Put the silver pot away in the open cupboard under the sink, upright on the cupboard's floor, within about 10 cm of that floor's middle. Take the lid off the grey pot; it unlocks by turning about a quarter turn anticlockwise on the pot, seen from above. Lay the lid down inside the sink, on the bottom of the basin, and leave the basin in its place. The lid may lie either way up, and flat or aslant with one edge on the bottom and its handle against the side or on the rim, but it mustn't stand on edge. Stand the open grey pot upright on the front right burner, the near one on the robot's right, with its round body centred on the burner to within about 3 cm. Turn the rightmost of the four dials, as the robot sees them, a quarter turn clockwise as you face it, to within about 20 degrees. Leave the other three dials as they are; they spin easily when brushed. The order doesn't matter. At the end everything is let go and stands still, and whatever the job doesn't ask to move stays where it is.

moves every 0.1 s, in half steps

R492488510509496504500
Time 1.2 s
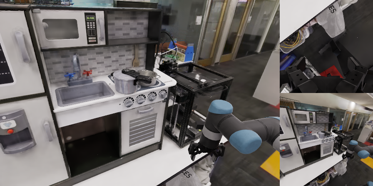C529 R577656376500600501600500495085

R485476521520492506500
R468450543541484513500
R455430560560478517500
R439408577576470521500
R431394587588466526500
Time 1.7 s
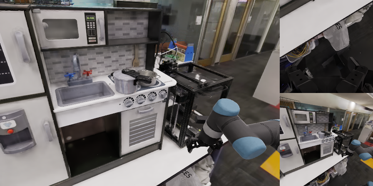C529 R572648384492597524600507505085

R424384594597462527500
R420378596600460530500
R420374596602460529500
R420372596602460529500
R419372594602460529500
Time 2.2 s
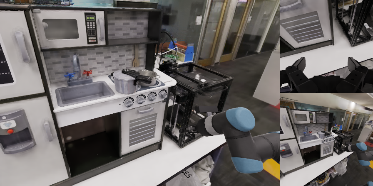C529 R560629399470570565595513530085

R421372593603460531500
R423378589599462528500
R428384586597462527500
R441406569581470521500
R452426555564474517500
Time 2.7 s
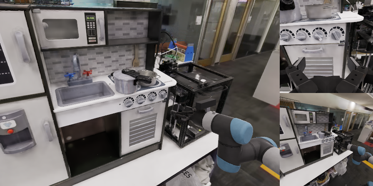C529 R549610413448525582585505553085

R470456535544484511500
R482478520525490506500
R491492512514494503500
R497498507506498501500
R498502504
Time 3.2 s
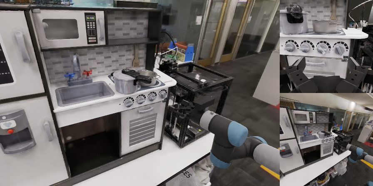C529 R546605416443511581582500558085

R499504503
hold
hold
hold
hold
hold
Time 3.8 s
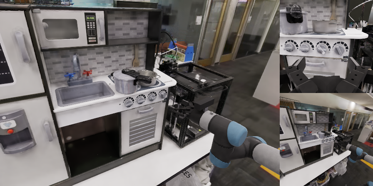C529 R546605417443511581582500558085

R497508518506502491460
R494516539516504483460
R488530580531508467460
R483540618546512453490
R479544635554514446460
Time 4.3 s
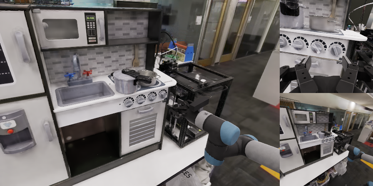C529 R545609425446508584582484554056

R477546643555514445467
R474536626544512457481
R473526608532508468485
R470516589521506480490
R469508575513502490500
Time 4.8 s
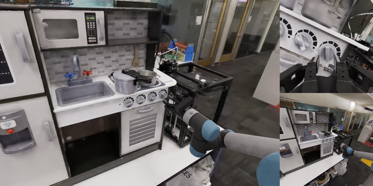C529 R541614443452501588579457544030

R474502553506502494500
R481498535
R489498521
R495496510
R497496507
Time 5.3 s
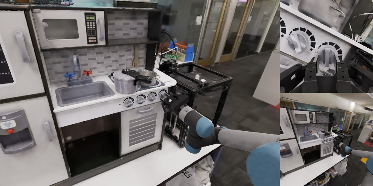C529 R538615448453501588578454542030

R499496503
hold
hold
hold
hold
R501500497498500504483
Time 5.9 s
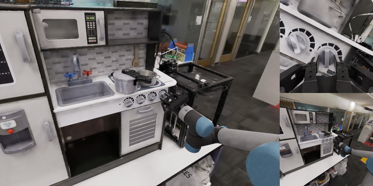C529 R538614449453501588578454542030

R501498497498500508483
R501498497497500507483
R501498497497500507490
R501500497492500517492
R498500497485498526500
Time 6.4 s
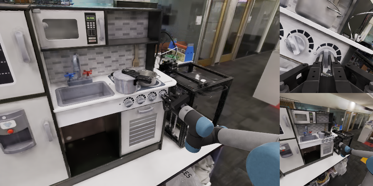C529 R539614449453500588580459543014

R498500497472498550500
R498500497461498571500
R498500497450500594500
R498502497442500608500
R498502497437500619500
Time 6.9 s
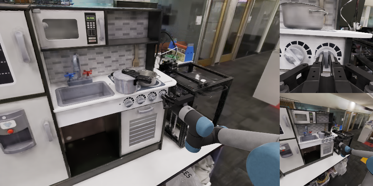C529 R538614449453500588588501547014

R499502498434500625500
R499502498432500626500
R499502498431500629500
R499502498433500623500
R499502498437500619500
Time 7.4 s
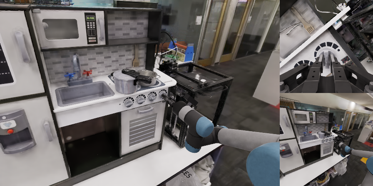C529 R538614449453500588564568534014

R499502498447500598500
R499502498458500580500
R499502498471500553500
R500502500482500532500
R500504500490500518500
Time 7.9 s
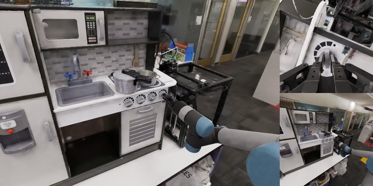C529 R538614449453500588533593518014

R500504500494500509500
hold
hold
hold
hold
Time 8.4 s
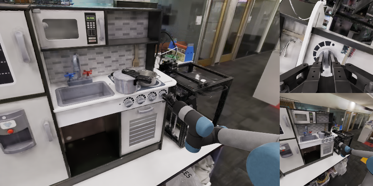C529 R538614449453501588530594516014

hold
R511500479502500499526
R521500461502500499526
R529488444502496492526
R535476434503492486526
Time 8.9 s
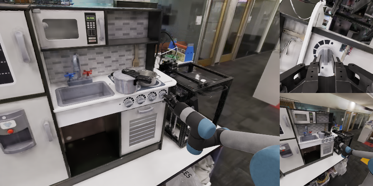C529 R540614445452501588531594516029

R531442439508478463518
R525412445509466443500
R518378454514452419500
R515354456515442402500
R510340466517436393500
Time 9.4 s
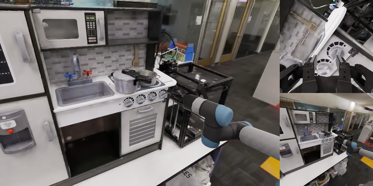C529 R543602438440516578555579527040

R507336472517434391500
R492348498518434395500
R477362524519436397500
R455384568516436401500
R436408603516440403500
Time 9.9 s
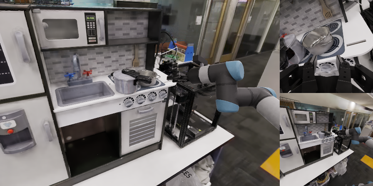C529 R541582441434545560575540553040

R424432629514444412500
R416450643513448417500
R426464628511458430500
R436476610509466443500
R456486574508476463500
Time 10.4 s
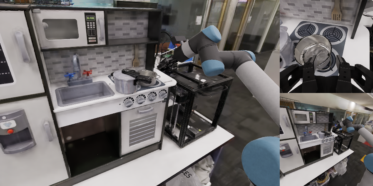C529 R531574459444567548569506572040

R472492546504486476500
R483496527502492487500
R492498514501496494500
R495498508
R496498505
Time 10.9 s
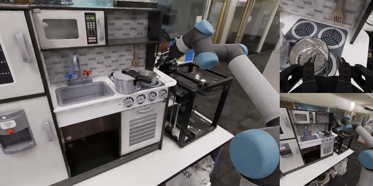C529 R528573464447571546566501576040

R498498504
hold
hold
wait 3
R487512513
R472526524
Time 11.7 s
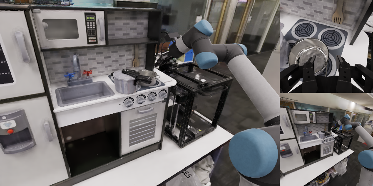C529 R527574464446571546565500576040

R458546538
R448560549
R453572543
R464578534
R478580521
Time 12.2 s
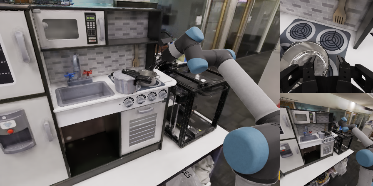C529 R521582470446571546565500576040

R488582512
R494564506
R497542499
R499522498
R500508496
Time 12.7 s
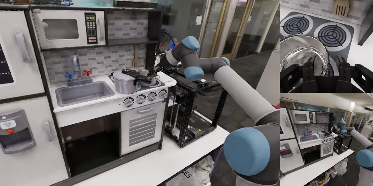C529 R520591472446571546565500576040

R500500496
R501496497
R501494497
R502494499
R502494499
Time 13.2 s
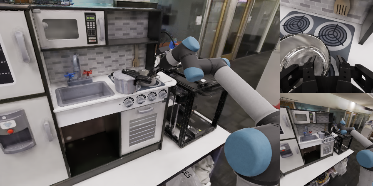C529 R520591471446571546565500576040

R500496500
R500496500
hold
hold
hold
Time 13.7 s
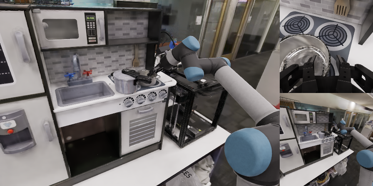C529 R520591471446571546565500576040

hold
hold
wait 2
R501502502500500500460
R499502503500500500460
R501502502500500500460
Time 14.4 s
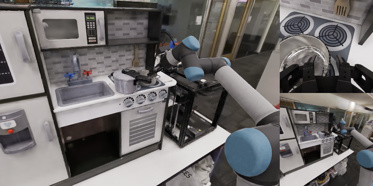C529 R520591471446571546565500576036

hold
R501502502500500500469
R501504502500500500482
R505492504500500500493
R510480508499500498493
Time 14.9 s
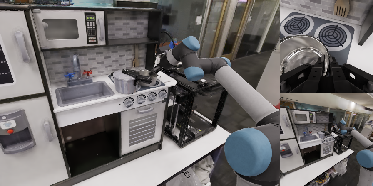C529 R520590471446571546565500576007

R516472514499500498493
R521466520
R519474516
R515482512
R509490506
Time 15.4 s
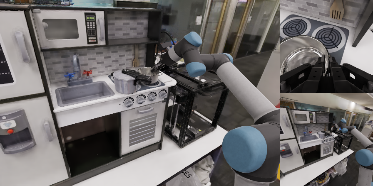C529 R523587473447571546565500576007

R505494504
R501496502
hold
hold
hold
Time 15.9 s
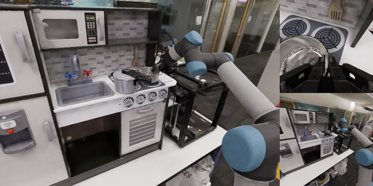C529 R523586474447571546565500576007

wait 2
R515496486
R530492472
R560488437
R584484404501502502493
R605488365501506502494
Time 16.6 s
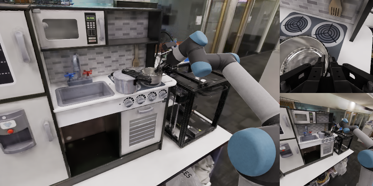C529 R529585468447571546566500576007

R615492336501508502494
R620496316500510500494
R621502304500512500494
R605514309500512500494
R588526315502512499494
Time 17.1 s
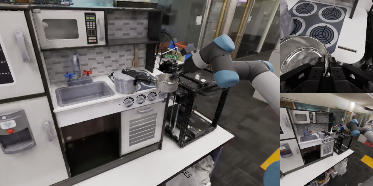C529 R546585442449571548569501572007

R549550336502512499494
R518570353502512499494
R471602377500512500494
R434626393500512500494
R402646405500512500494
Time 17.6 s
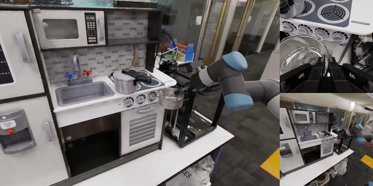C529 R547596422452571552574500568007

R382660415500512500494
R370666418501512502494
R365670421503512501494
R360674421501512502494
R360676421500514500494
